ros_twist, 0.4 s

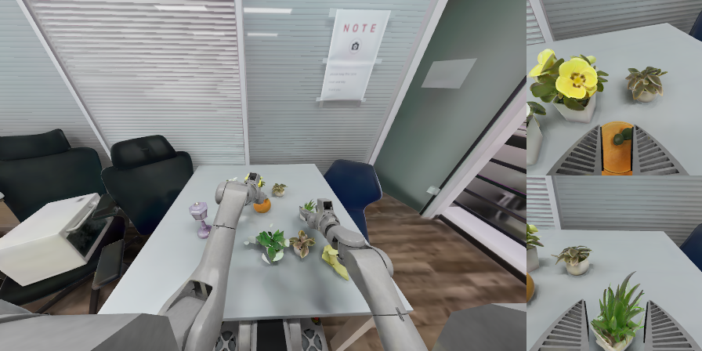R 434 -210 90, 90 4 -43, 4 -100 0, 74. L 517 27 108, 73 -25 -63, -32 -95 0, 36. Base. Camera -117 25 632, 85 -1 -53, -2 -100 0

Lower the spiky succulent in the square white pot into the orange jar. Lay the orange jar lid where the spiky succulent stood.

right_twist: {linear: {x: 0.038, y: 0.003, z: -0.012}, angular: {x: 0.00, y: -0.01, z: 0.00}}
right_gripper: {position: 0.054}
left_twist: {linear: {x: 0.014, y: -0.006, z: -0.017}, angular: {x: 0.00, y: -0.02, z: -0.02}}
left_gripper: {position: 0.024}
cmd_vel: {linear: {x: 0.000, y: 0.000}, angular: {z: 0.000}}
